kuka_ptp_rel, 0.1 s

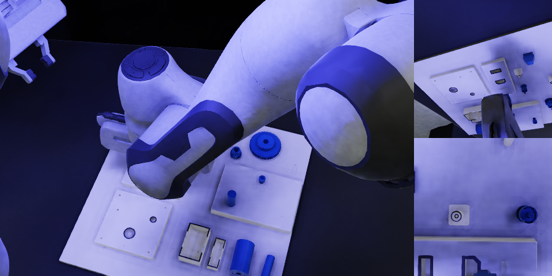R joints 22 26 21 -130 -20 152 117, 378 125 73, 0 -1 -100, -23 -97 0, 12. L joints 13 14 7 -116 -26 90 19, 454 323 241, -40 -59 -71, 83 -56 0, 28. Camera -126 13 958, 54 3 -84, 5 -100 0

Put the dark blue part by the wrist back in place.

R: PTP_REL {A1 -2.23, A2 -1.32, A3 0.01, A4 -2.28, A5 0.36, A6 1.22, A7 -2.25}
R: GRIP(0.0)
L: GRIP(30.0)
